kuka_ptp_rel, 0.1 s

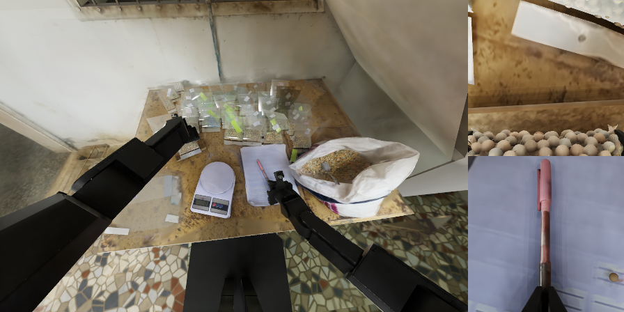R joints 5 25 42 -89 -23 -18 15, 446 -134 22, 75 27 -60, 35 -94 1, 4. L joints 37 -18 -44 54 52 45 -56, 643 258 47, 23 10 -97, 42 -91 1, 86. Torso joints 15. Base. Camera 216 22 642, 51 0 -86, 1 -100 0

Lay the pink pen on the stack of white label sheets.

R: PTP_REL {A1 -0.02, A2 -0.02, A3 0.00, A4 0.05, A5 0.00, A6 0.00, A7 0.01}
R: GRIP(0.0)
L: PTP_REL {A1 0.00, A2 0.00, A3 0.02, A4 -0.18, A5 0.00, A6 -0.06, A7 0.03}
L: GRIP(44.8)
